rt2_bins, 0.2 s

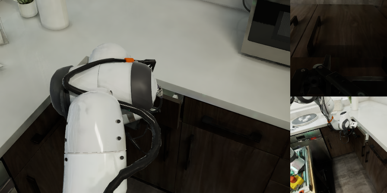R 685 151 -152, 33 -5 -94, 18 98 1, 84. Camera -196 -143 914, 67 19 -72, 28 -96 0

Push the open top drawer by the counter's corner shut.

0 138 127 128 127 125 129 0
